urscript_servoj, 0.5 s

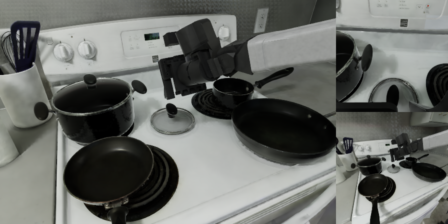R joints 30 134 114 -10 23 13, 576 269 130, 88 6 -47, 7 -100 1, 63. Camera 76 494 416, 78 -31 -54, -38 -92 -2
servoj([0.5293, 2.3329, 1.9844, -0.1822, 0.4063, 0.2188])
rq_move(39)

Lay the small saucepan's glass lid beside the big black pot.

halt
